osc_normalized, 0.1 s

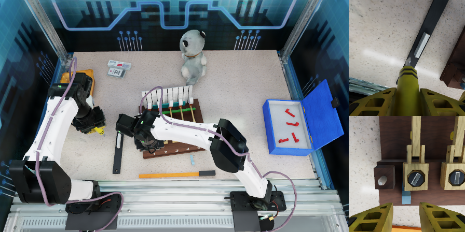R 198 98 88, 20 3 -98, 15 -99 0, 23. L 227 282 177, 7 -8 -99, 40 -91 10, 21. Camera -173 7 956, 50 0 -87, -1 -100 0

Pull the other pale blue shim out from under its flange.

[0.000, 0.000, 0.000, 0.000, 0.000, 0.000, 0.49, 0.000, 0.000, 0.000, 0.000, 0.000, 0.000, 1.00]
